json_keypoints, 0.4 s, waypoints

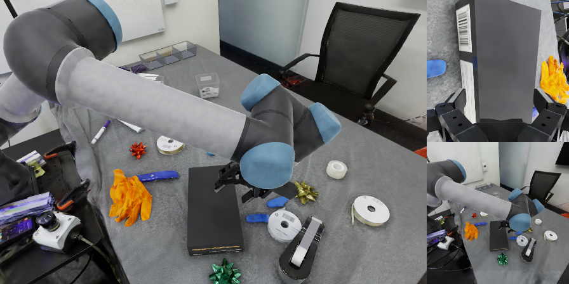R 504 -428 80, -54 35 -77, -65 40 64, 85. Camera 271 -725 601, 40 63 -67, 82 -58 -5
{"arm": {"points": [568.5, -469.9, 171.9, 537.8, -449.6, 46.2, 469.5, -407.3, 113.5]}}

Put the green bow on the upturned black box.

{"arm": {"points": [433.4, -532.5, 231.4, 461.9, -549.8, 104.7, 373.5, -495.5, 120.9]}}
